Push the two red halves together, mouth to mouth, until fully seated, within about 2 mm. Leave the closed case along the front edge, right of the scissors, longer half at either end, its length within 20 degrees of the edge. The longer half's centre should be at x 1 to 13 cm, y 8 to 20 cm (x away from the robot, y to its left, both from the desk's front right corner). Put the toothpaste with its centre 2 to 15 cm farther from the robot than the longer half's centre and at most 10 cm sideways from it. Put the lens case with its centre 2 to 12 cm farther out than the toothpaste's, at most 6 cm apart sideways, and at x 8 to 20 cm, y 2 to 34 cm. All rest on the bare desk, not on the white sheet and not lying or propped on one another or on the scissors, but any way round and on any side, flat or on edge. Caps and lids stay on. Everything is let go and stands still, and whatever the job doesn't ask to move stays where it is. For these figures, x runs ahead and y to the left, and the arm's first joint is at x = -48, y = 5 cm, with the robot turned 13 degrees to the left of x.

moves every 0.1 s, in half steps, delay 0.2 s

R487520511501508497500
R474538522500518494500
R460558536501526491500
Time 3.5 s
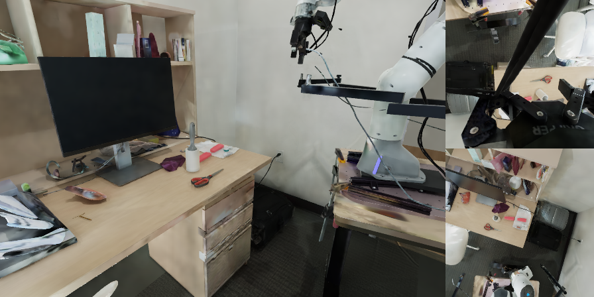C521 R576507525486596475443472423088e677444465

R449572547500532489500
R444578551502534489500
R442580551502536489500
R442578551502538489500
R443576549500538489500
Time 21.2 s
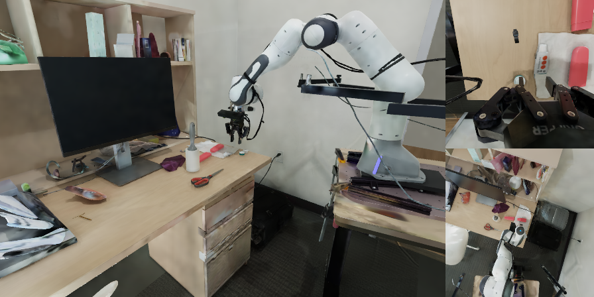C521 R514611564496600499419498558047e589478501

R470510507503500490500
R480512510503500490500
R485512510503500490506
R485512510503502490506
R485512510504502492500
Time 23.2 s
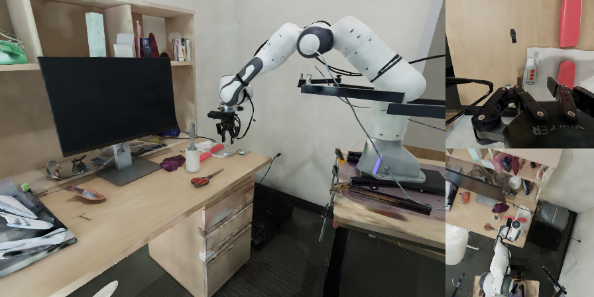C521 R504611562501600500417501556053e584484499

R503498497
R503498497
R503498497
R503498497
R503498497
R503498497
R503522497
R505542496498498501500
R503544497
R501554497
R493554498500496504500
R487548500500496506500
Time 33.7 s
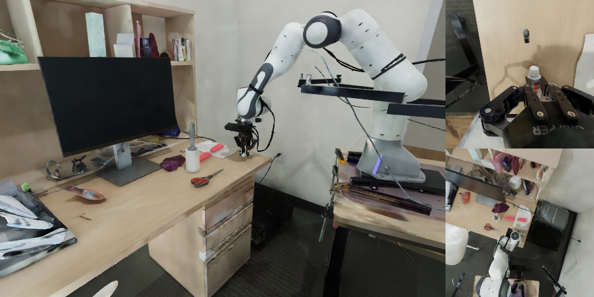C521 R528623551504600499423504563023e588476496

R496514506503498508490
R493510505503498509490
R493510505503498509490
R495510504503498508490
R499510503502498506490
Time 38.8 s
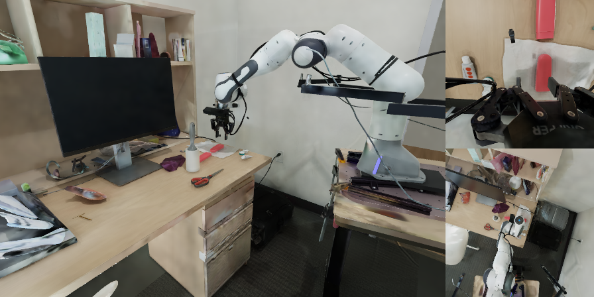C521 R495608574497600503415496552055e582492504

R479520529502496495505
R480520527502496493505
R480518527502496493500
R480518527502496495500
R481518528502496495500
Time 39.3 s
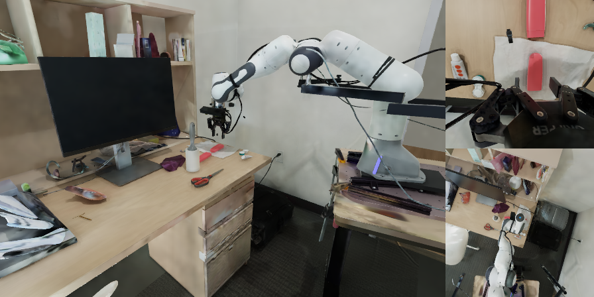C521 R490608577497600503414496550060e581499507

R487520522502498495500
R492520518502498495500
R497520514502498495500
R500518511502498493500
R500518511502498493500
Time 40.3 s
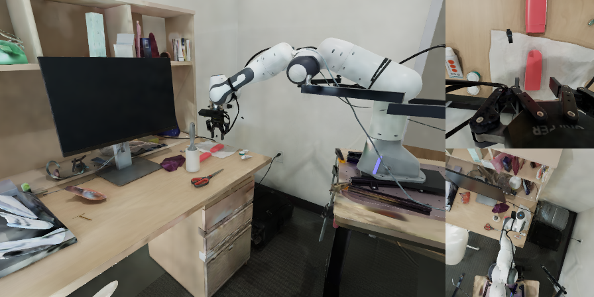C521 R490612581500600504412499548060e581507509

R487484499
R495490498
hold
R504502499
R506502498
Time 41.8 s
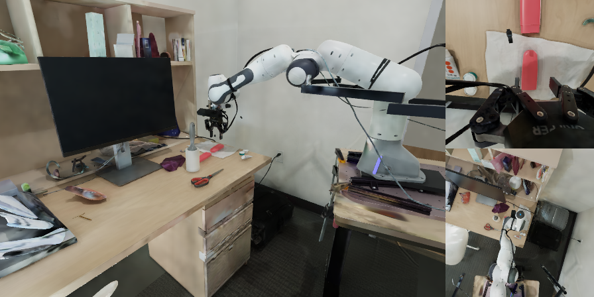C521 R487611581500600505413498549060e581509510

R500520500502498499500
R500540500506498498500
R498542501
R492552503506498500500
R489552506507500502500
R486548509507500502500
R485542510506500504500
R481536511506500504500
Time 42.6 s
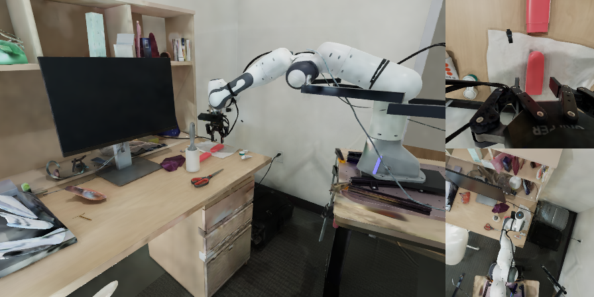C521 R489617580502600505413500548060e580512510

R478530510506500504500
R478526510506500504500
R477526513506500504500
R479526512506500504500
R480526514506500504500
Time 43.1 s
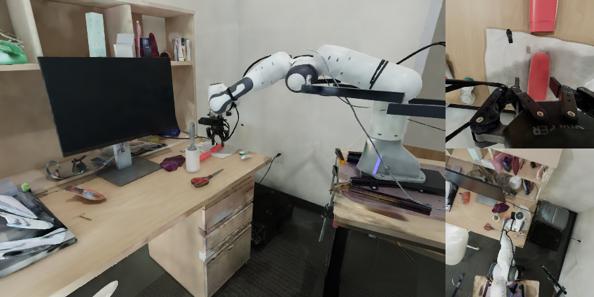C521 R490622580503600505413500549060e580515510

R480526514506500504500
R480522516505500507500
R480516516505500507500
R480512516504500505500
R481510513504500505500
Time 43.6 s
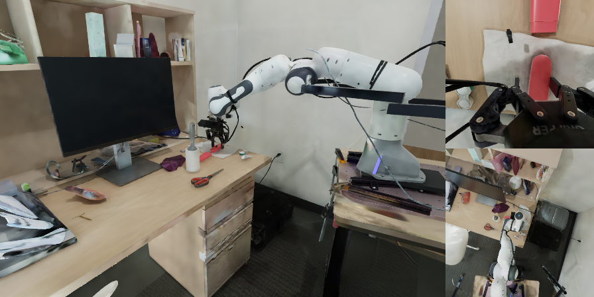C521 R490625579503600506413500549060e580518510

R481510513504500505500
R483508511
R482502509
R485496506
R491494503
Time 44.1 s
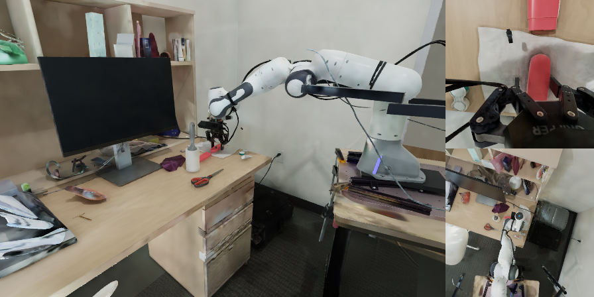C521 R489627581502600506413499549060e580520510

R494494502
R500496500
hold
R504500499
R504500499
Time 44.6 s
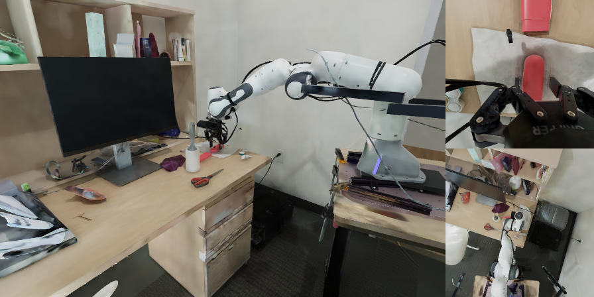C521 R487626581500600508413497549060e580522511

R504500499
R504500499
R504500499
R504500499
R504500499
R504500499
R504500499499500498460
R504500499499500498460
R504500499499500498460
R503500497499500498460
R503500497499500498460
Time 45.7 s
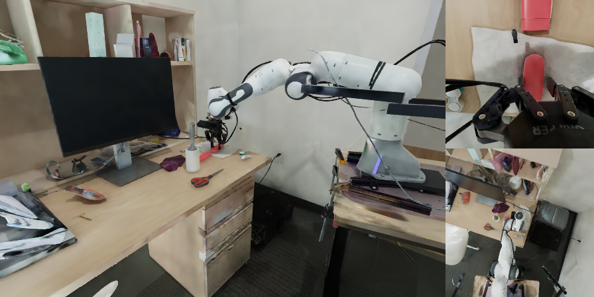C521 R487626582500600508413497549045e580522511

R503500497499500498461
R503500497499500498461
R503500497
R503500497
hold
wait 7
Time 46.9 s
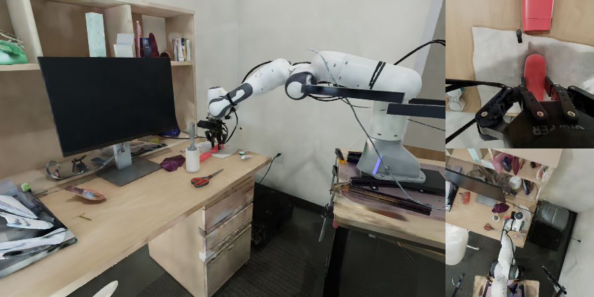C521 R487626581501600508413497549039e580522511

hold
R499472498
R499446498
R505428496501494502490
R512418491500488500490
R522432483497470499490
R528450479497456499490
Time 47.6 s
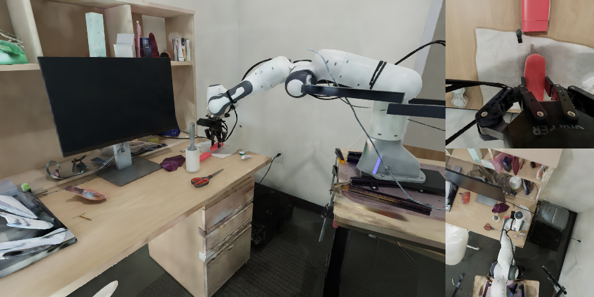C521 R487622581501600508412498548039e580519510

R535470474497448499490
R536484472498442501490
R535488468498440501490
R534488466499440503490
R532486467497440503490
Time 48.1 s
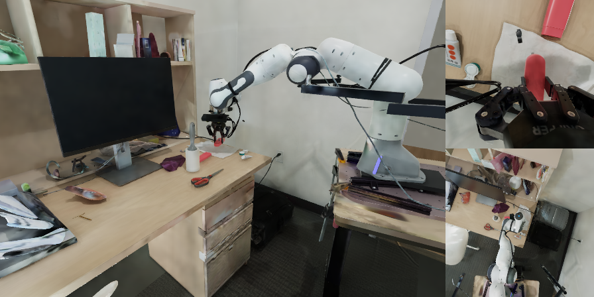C521 R491616578503600506404501529039e580507508

R531484467498438505490
R531482469498438505490
R530482472498438507490
R530480472498438507490
R530480472498438507490
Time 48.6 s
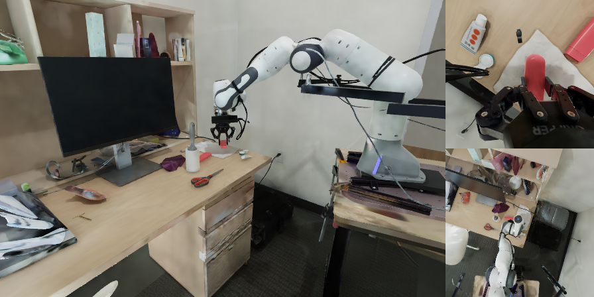C521 R498617572504600503400505494039e582498507

R530480472499438509490
R528480472499438509490
R529482474499440509490
R529480474499440509490
R529480474501438508490
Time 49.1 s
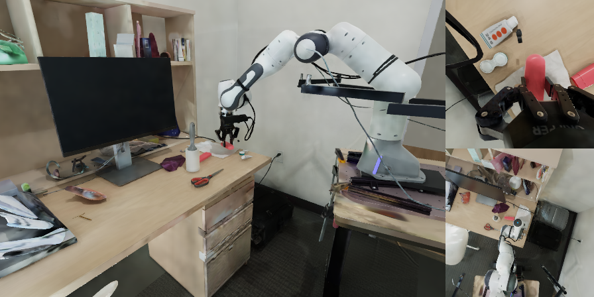C521 R504617567504600501409504459039e585490507

R527480475501438508490
R526480473502438510490
R526480473500438511490
R527480475500438511490
R527480475500438511490
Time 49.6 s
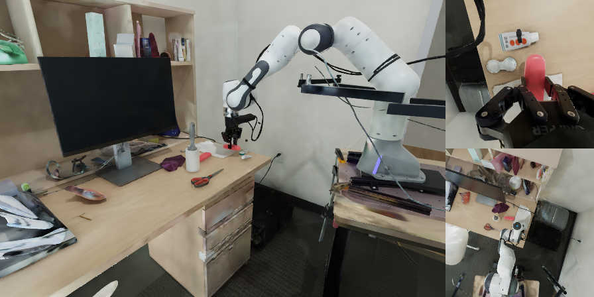C521 R511617561504600499431502428039e589483508

R526480478500440513490
R523478476500440513490
R523478476502438512490
R523478476502438512490
R523478476502438512490
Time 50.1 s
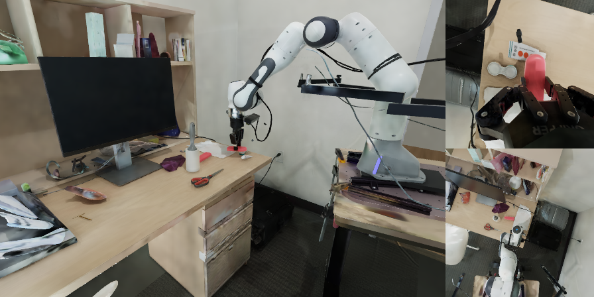C521 R517617556504600497457499410039e593478509

R523480476500438513490
R524480478501438515490
R522480479501440515490
R522478479501440515490
R522478479503440514490
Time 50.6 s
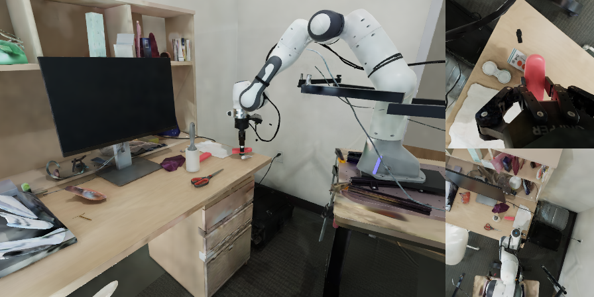C521 R524617550504600495495495400039e598473511

R520478478503438514490
R520478478503438514490
R520478478502438516490
R520478480502440516490
R521478482502440516490
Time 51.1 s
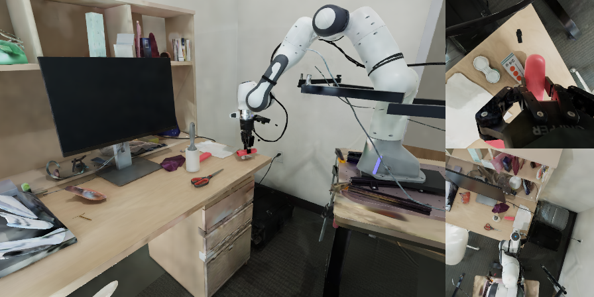C521 R531617545504600493529492405039e602470512

R521478482502440516490
R516480481502440516490
R515482482502440518490
R512494485504446518490
R510508486504454516490
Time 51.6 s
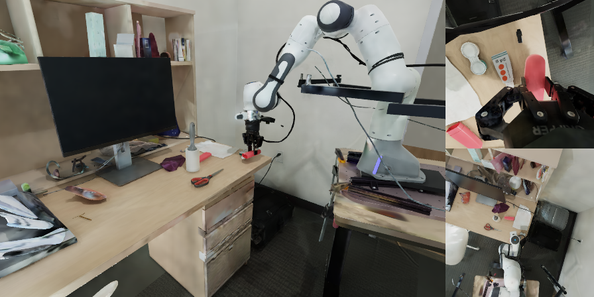C521 R537617540504599491560490421039e607467513

R500518494504468516490
R491522499503480514490
R481522505503488514490
R475524507505492513490
R474518512505492513490
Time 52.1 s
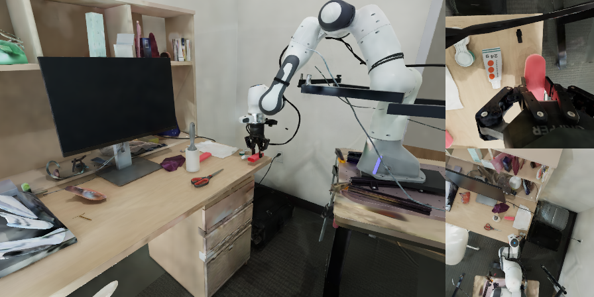C521 R542620537504599490575491435039e608467515

R473516514505494513490
R471516515505494513490
R470512516505494513490
R470512516505494513490
R468514516507494512490
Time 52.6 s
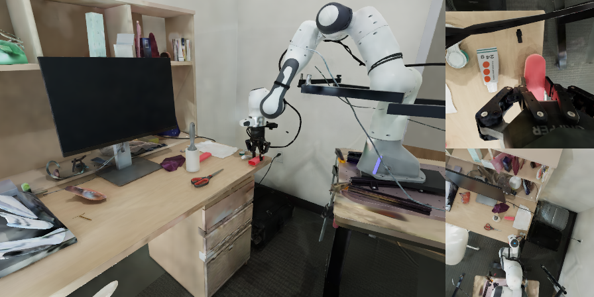C521 R543624536504599490576490435039e607469516

R468512518507494512490
R466508517507494512490
R466504517505494513490
R466502517505496513490
R466502517505496513490
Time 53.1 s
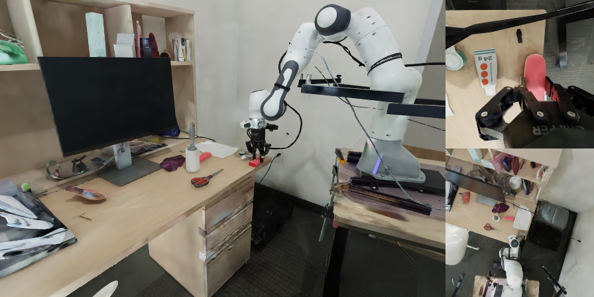C521 R543626536504599490576491436039e607470517

R466502517505496513490
R471502515503496509490
R481500511502496506490
R488500507
R495498504
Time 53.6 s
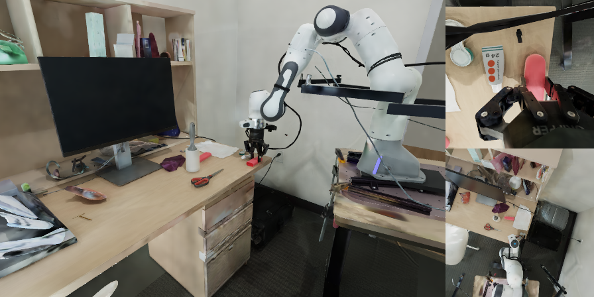C521 R540626537500600491577495437039e606471517

hold
hold
hold
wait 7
R502498499500500500514
R502498499500500500511
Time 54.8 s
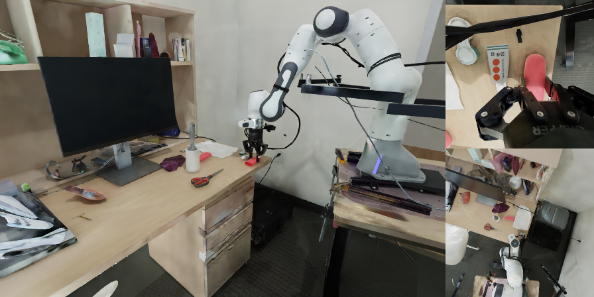C521 R538627538498600492578496437039e606472518

R501498497500500500511
R501498497500500500506
hold
hold
hold
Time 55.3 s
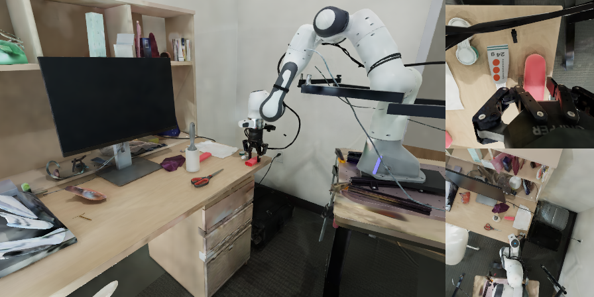C521 R538627538499600492578496437050e606471518

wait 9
R500472500
R500446500
R472428506502498499500
R447418513502496499500
R425436515499494498500
R409460519499494498500
R401484520497494499500
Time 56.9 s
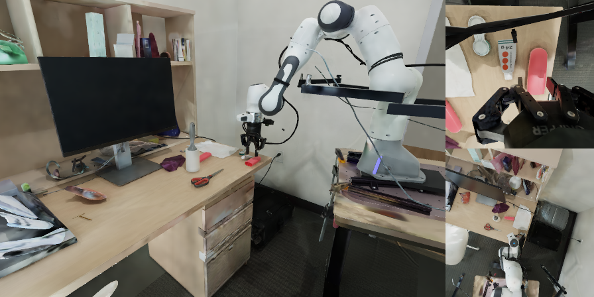C521 R534617539497600494579499439050e608468515

R422504514495494498500
R418516513495494498505
R410520516495494498505
R396520519496492500500
R414520517495494498500
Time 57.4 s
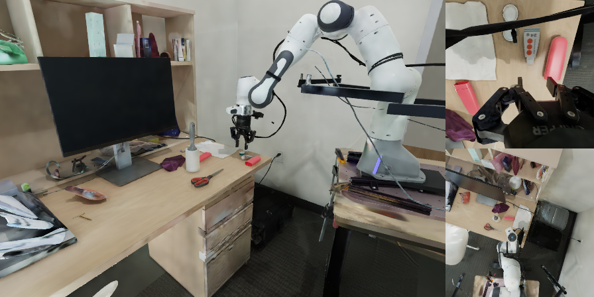C521 R521610542495600496581501442053e606469514

R411520518495492498500
R407520520495492498500
R395516522497492499500
R414518515497494497500
R412520516497492497500
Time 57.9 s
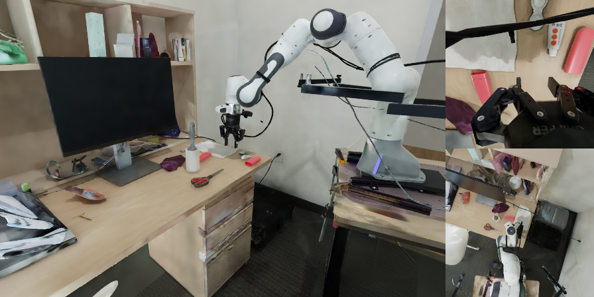C521 R508610545495600496583502445055e601475516

R406522518497492497500
R398520523497492499500
R415522519497494499500
R419524517497492499505
R427526516499492496505
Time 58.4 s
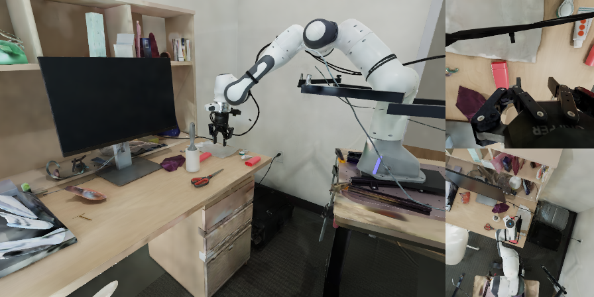C521 R492608548493600496586504449055e594484516

R432524517499494496505
R435524515499494496500
R445524512499494498500
R457524510
R464524507
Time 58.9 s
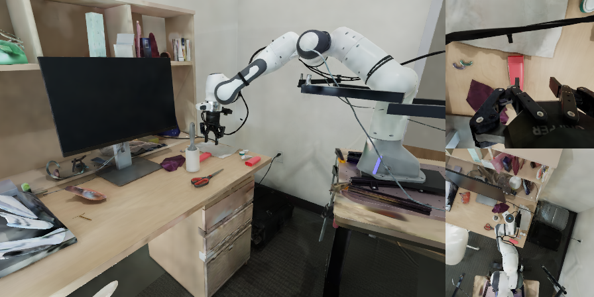C521 R481608550493600496587504451061e589494516

R469522507
R470522505
R470522505500496496500
R469522503500496496500
R474522503500496496500
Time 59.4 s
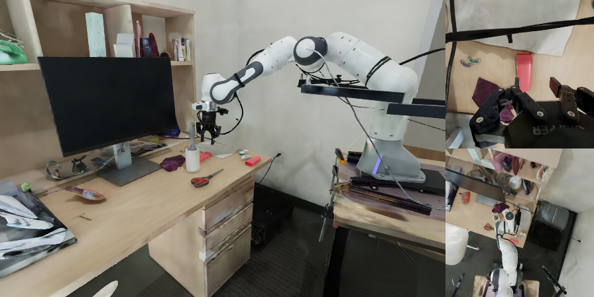C521 R477608552492600496588505452061e586499515

R479522501
R485522501
R491522499
R493522498
R489516500
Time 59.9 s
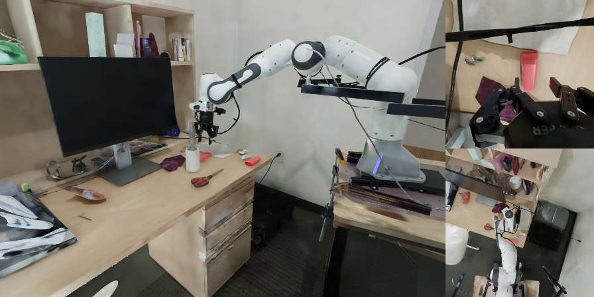C521 R474608552493600496588505453061e584504514

R485504506
R485490510
R489482510
R495482508
R499488503
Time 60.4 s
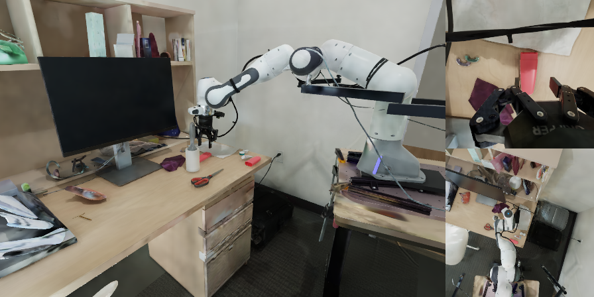C521 R473612552495600496589503454061e583508513

R501496497
R504500494
R505502496
R505502496
R506502498
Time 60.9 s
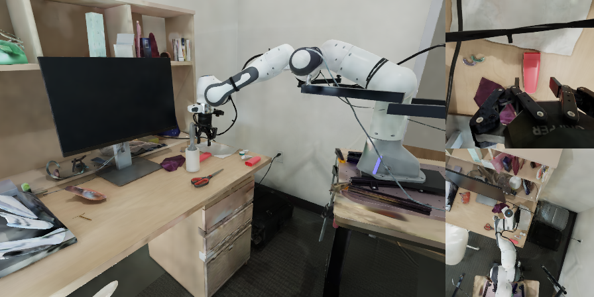C521 R472610553494600496588504454061e583508513

R506502498
R506502498
R506500498
hold
hold
R500496500
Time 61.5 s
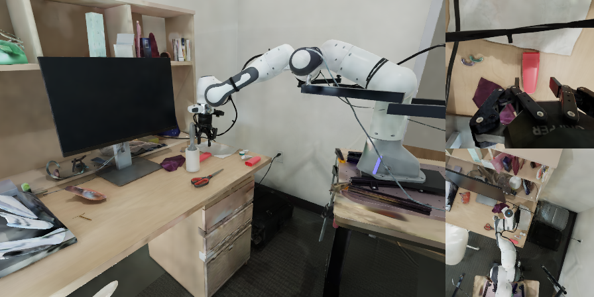C521 R473611552494600496588503453061e583508513

R500494500
R500494500
R500496500
hold
hold
hold
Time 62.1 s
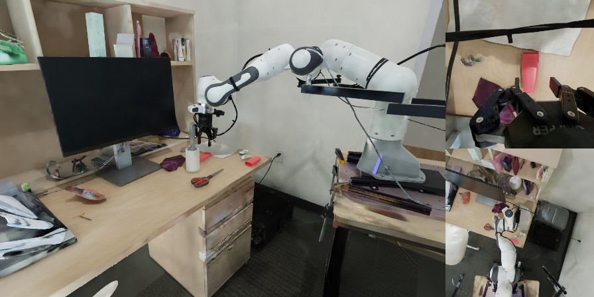C521 R473611552494600496588503454061e583508513

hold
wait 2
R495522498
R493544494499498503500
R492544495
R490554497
